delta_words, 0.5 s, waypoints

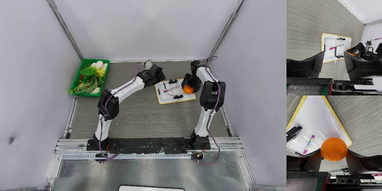R 331 900 571, 6 99 15, 87 2 -49, 77. L 89 785 588, 25 66 71, 84 -51 18, 69. Camera 954, -2 86 50, 100 2 0

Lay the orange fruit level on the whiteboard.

R left 7 down 22 away 6 tipnear 1 cw 3 tipright 1 close 40 L left 2 down 2 away 2 tipaway 0 open 1
